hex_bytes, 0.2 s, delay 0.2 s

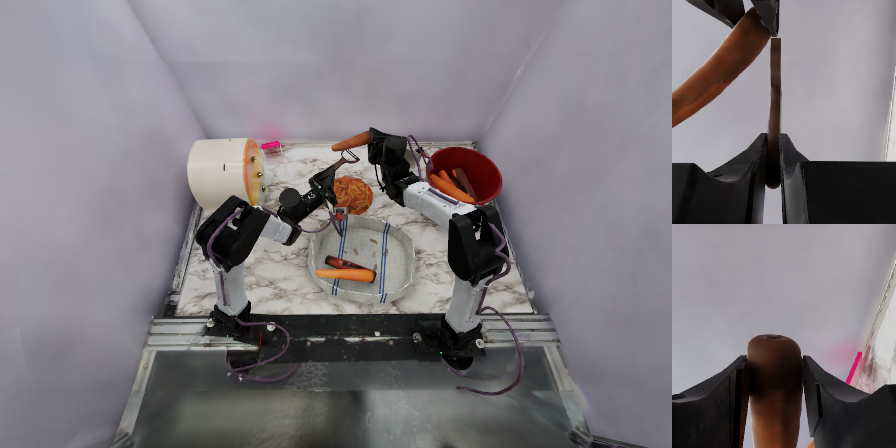R 121 602 659, 0 17 99, -6 98 -17, 39. L -6 654 561, 76 -16 63, 13 99 9, 10. Camera 853, 0 87 49, 100 0 0

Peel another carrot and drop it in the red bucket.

800800800800800800FFF8037FF8077FC7FF80CFFF
